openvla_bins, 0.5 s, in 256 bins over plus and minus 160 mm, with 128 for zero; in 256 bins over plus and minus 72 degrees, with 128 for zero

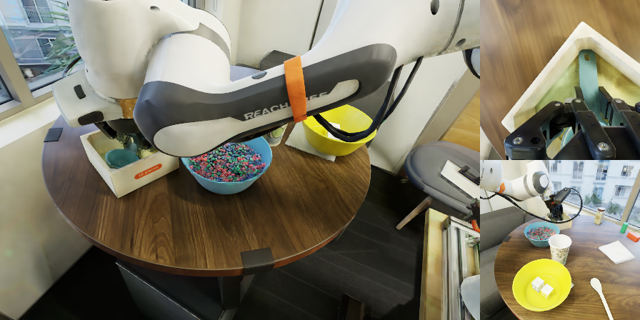R -216 -25 539, -28 42 86, 93 33 14, 23. Camera 391, 9 -74 -67

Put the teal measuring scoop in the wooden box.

128 128 128 128 128 128 1
